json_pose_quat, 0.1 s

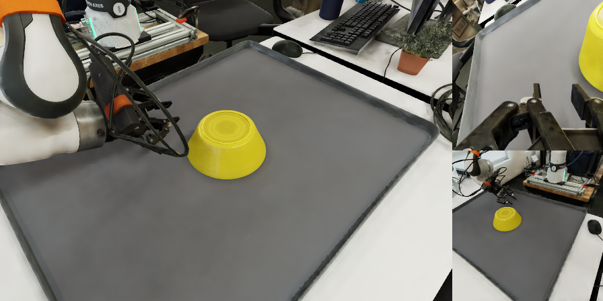R 445 -101 56, -4 93 -36, 87 -15 -47, 38. Camera 920 -354 475, -52 46 -72, 66 75 1
{"arm": {"position": [0.445, -0.101, 0.056], "rotation": [0.498, -0.707, -0.423, -0.271], "gripper": 0.038}}

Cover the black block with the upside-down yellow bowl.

{"arm": {"position": [0.427, -0.110, 0.127], "rotation": [0.504, -0.704, -0.419, -0.272], "gripper": 0.079}}
